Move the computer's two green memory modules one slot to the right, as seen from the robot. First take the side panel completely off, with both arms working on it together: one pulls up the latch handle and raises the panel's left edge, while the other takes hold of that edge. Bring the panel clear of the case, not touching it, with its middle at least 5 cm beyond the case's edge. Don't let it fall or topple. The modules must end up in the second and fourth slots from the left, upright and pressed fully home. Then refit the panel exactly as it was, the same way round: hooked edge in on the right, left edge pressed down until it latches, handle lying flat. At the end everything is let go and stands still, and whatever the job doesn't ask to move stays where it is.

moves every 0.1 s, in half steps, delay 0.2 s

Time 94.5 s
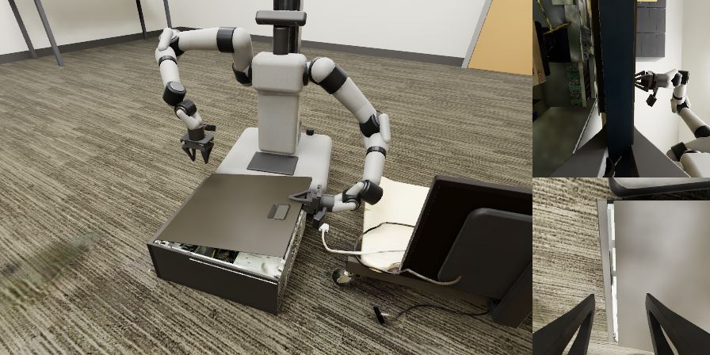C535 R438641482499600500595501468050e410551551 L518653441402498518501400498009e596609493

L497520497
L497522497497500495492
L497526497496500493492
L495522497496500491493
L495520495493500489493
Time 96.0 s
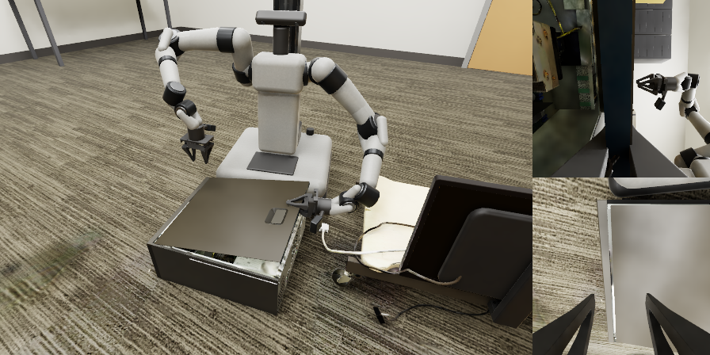C535 R438641482499600500595501468050e410551551 L516656440401502517498400500007e594610493

L494526510497502488494
L495526512497502488494
L493526514498502490494
L489526515498502490494
L491528515498502490494
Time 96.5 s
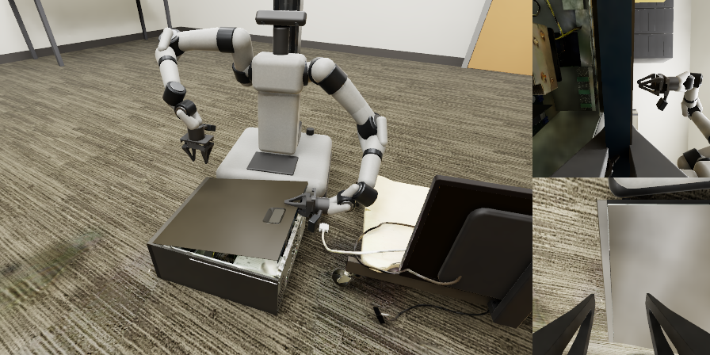C535 R438641482499600500595501468050e410551551 L514656441401503517497400502007e594611493

L493526512498502490494
L492526510498502490494
L495526512498502490494
L495526512498502490494
L493526512496504491494
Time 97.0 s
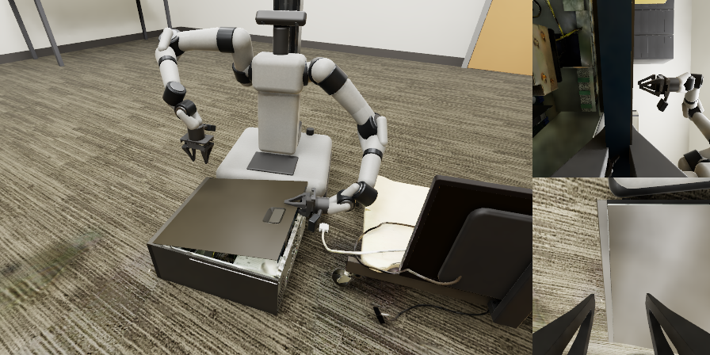C535 R438641482499600500595501468050e410551551 L514656441401503516497400502007e594611493

L495526512498504490494
L495526512498504490494
L494520510499502494494
L496512507
L495506505500502498494
L495502505500500500494
L497514505497502488520
L499526504494502477520
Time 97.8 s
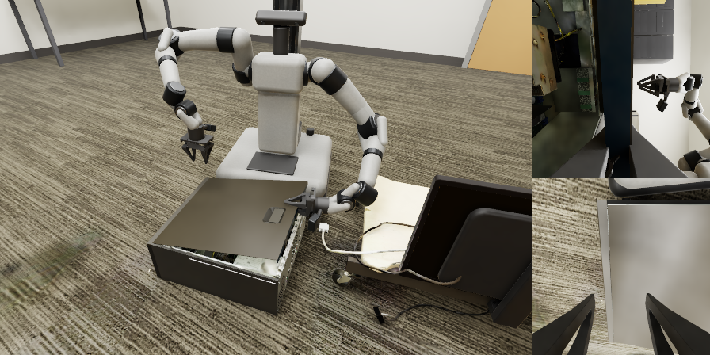C535 R438641482499600500595501468050e410551551 L514656441401503516497400502007e595611494

L501540506492502467517
L512552505490502461500
L515556502487502454512
L517556502483502449512
L519548501483502449536
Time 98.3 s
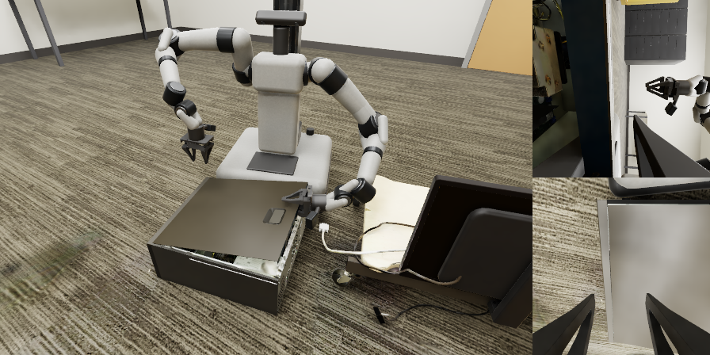C535 R438641482499600500595501468050e410551551 L512657440402515515486401505029e596610494

L523544501483502449529
L526544498483500447517
L530542495482500445500
L530540495482500445500
L531538492480500445500
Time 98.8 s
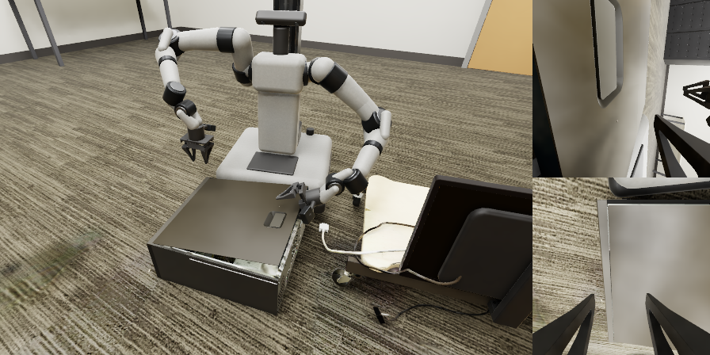C535 R438641482499600500595501468050e410551551 L511661441411545513457411515068e598605493

L539532490483500455500
L545528489486500462500
L553526489491500471500
L558522484492500477500e513460495
L560522485493500481500e513458495
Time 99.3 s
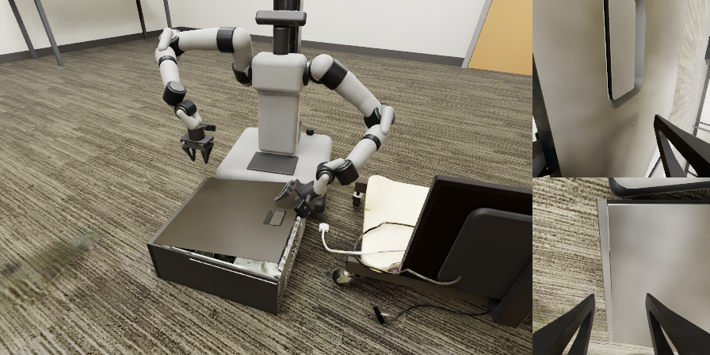C535 R438641482499600500595501468050e410551551 L512663441425565508437425522068e599601491

L562522476491498482500
L561532479493498481500
L557534482493498481500
L555528480494498483500
L553524481494498483500
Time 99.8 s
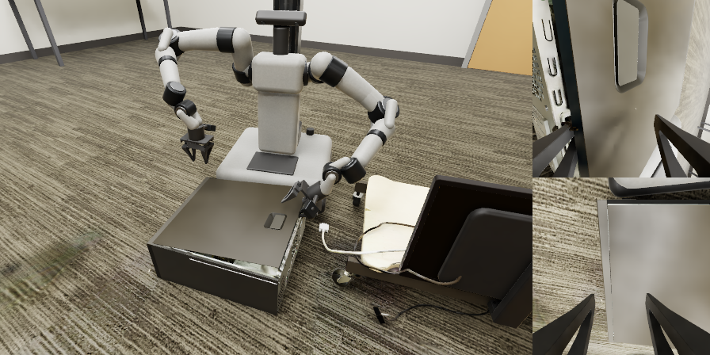C535 R438641482499600500595501468050e410551551 L518663439427567508436427523068e601595491

L550526484494498483500e506480499
L554518487494500483500e508474500
L560508483494500483500
L552514487496500483500
L542518487494500483500
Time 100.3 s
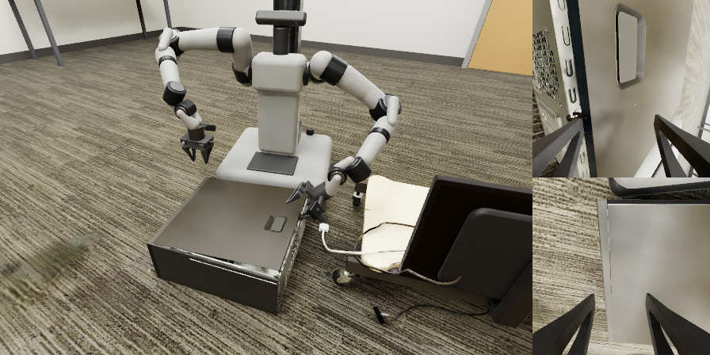C535 R438641482499600500595501468050e410551551 L522662438426567508436427523068e601592490

L543530491495498481500
L543540500497498480500
L541540500497500480500
L542542502497500478500
L533532502498498484500
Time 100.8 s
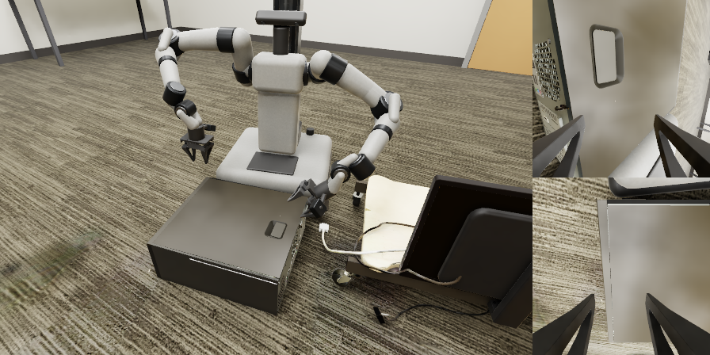C535 R438641482499600500595501468050e410551551 L523659436425566506437426524068e602591490

L523520501500498490500
L515512501500500494500
L508508498
L504504499
hold
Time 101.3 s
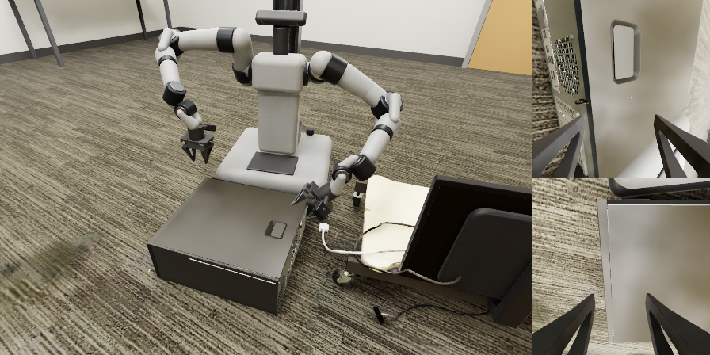C535 R438641482499600500595501468050e410551551 L527662435430571505432431525068e602591491

hold
hold
hold
L497502495500500502460
L491506488501500504460
L487508483501498506460
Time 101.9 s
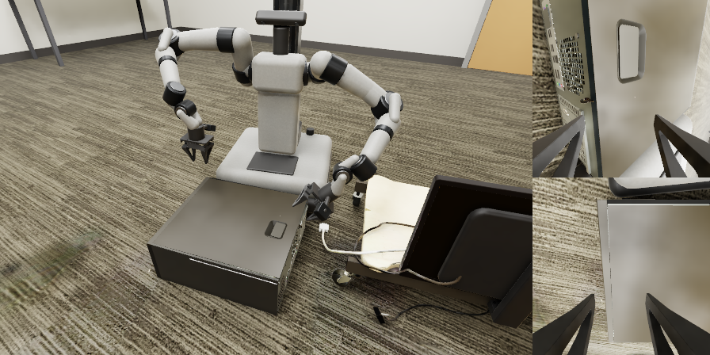C535 R438641482499600500595501468050e410551551 L528663435430572505431432525061e602591490

L483504482502498508466
L485500479500498508482
L485500481500500508500
L484508485500500506500
L485518491
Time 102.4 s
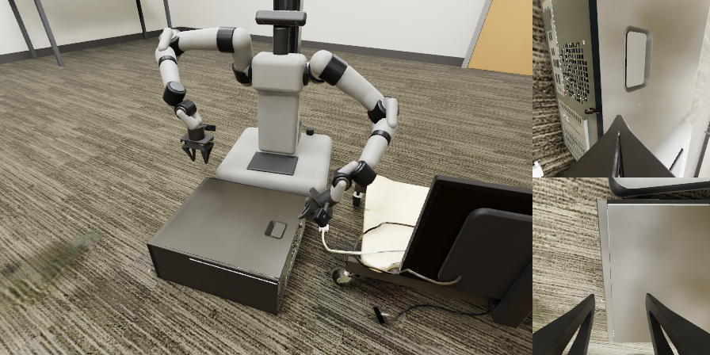C535 R438641482499600500595501468050e410551551 L526666433429570506432430523000e599594489

L486522495
L489522497
L494522500
L494516500
L496514501
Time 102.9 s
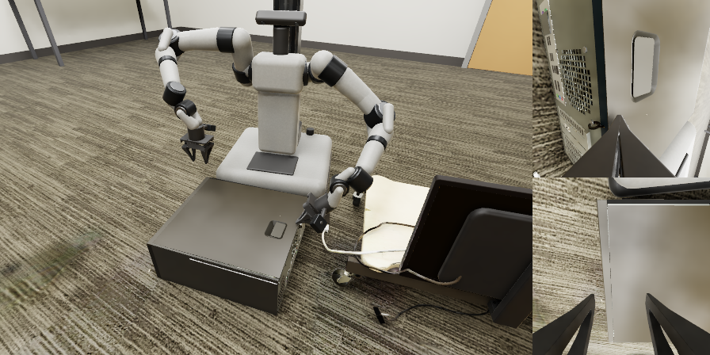C535 R438641482499600500595501468050e410551551 L524671432429570507433429523000e597598488

L496516501
L497520505
L497524505
L499520502
L497520505
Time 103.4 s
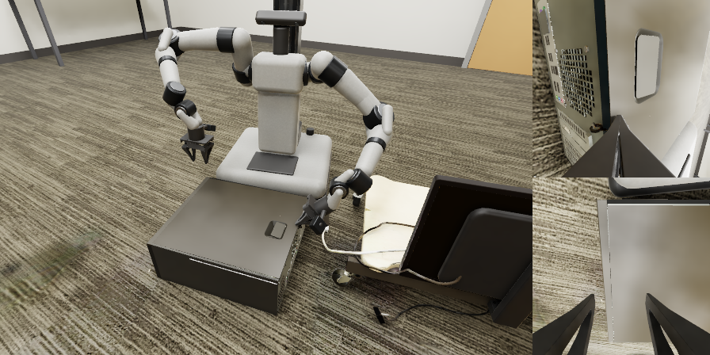C535 R438641482499600500595501468050e410551551 L524673432428569507434429524000e596599488

L500500500500500500500
L500500500
hold
hold
R500500500500500500540 L501490496500498502500
R500500500500500500540 L502478493
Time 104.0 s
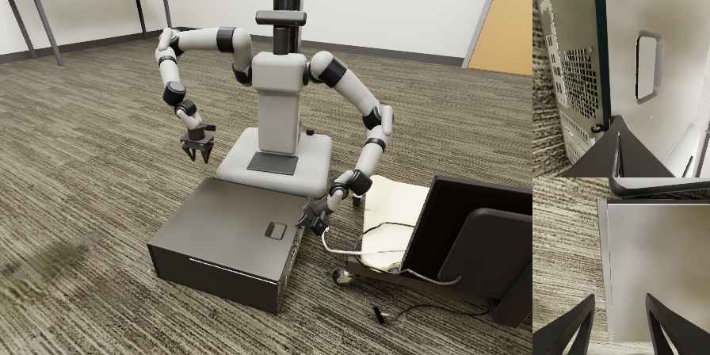C535 R438641482499600500595501468050e410551551 L524674432428569506434429524000e596600488

R500500500500500500527 L506470490499498504500
R500500500500500500507 L508468490
L510468500501500506540
L511464503503500512540
L515464502503500514540
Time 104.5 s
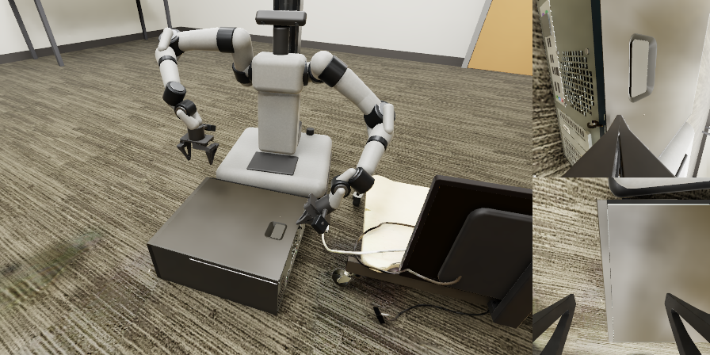C535 R438641482499600500595501468089e410551551 L525670431427568506434428522004e597598488

L515466502503498514540
L512470507503500512540
L513472509503500514536
L515472511506500515519
L515472513506500515508
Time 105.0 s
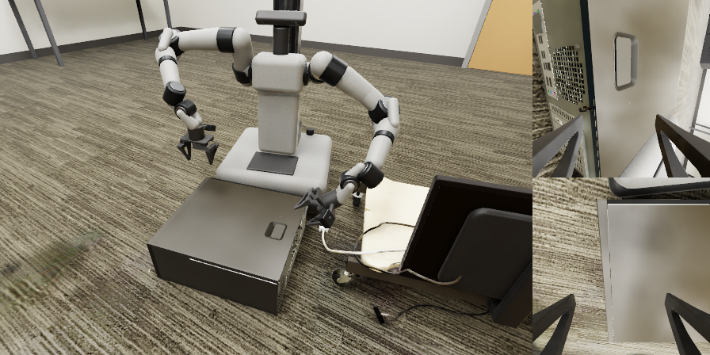C535 R438641482499600500595501468089e410551551 L528663432421561507441422521076e601594490

L514474513503500514500
L513476509503500512500
L510478508503500512500
L508480506502500510500
L508482508502500510500
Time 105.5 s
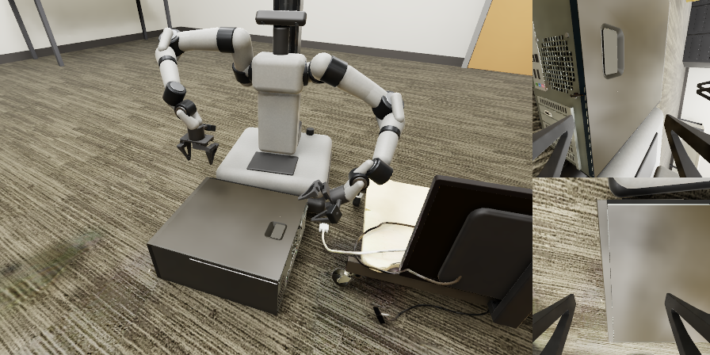C535 R438641482499600500595501468089e410551551 L531658435416553509449416518089e604591492

L506482509502500510500
L508482506502500508500
L505484505502500508500
L505482505502500508500
L503486505502500508500
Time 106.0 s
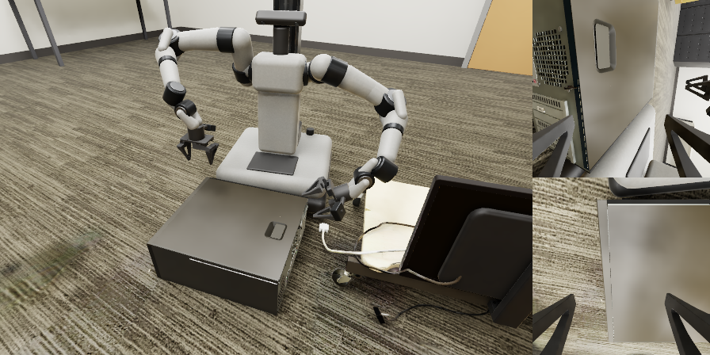C535 R438641482499600500595501468089e410551551 L534655436413548510454413516089e606589494

L503486505502502508500e505504505
L503486505502502508500
L503488505501500506500
L504490509503500505500
L505488505501500506500
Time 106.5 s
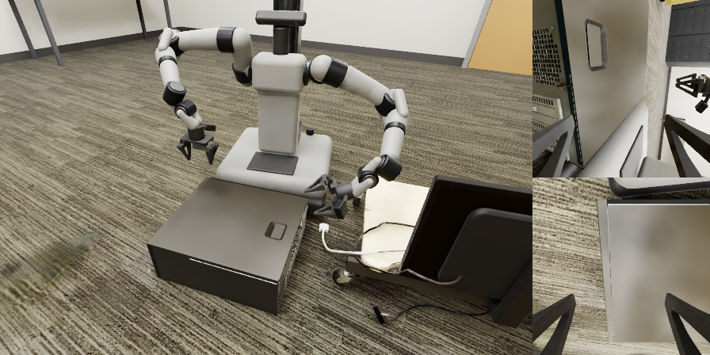C535 R438641482499600500595501468089e410551551 L535652437411544511458410515089e607589494

L503484503502500508500
L503484505502500508500
L503486505502500508500
L505486505501500506500
L503488503
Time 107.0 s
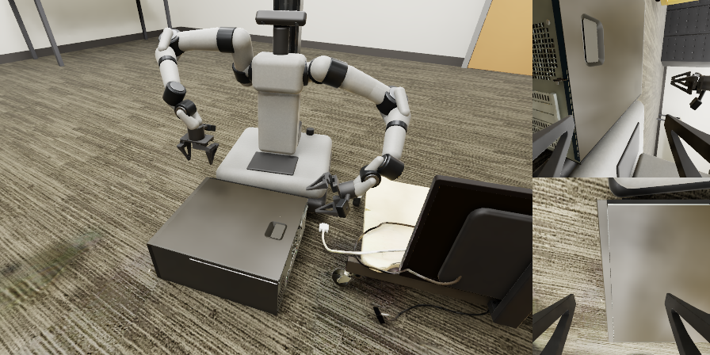C535 R438641482499600500595501468089e410551551 L536651438409540511461409513089e608588495

L500490500
L498492500
L496492501
L496492501
L496492501
L500496498
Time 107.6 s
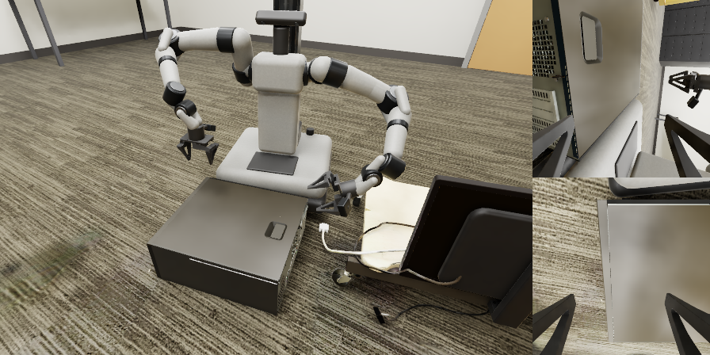C535 R438641481499600500595501468089e410551551 L537650438409540511462408513089e608587496

hold
hold
hold
hold
hold
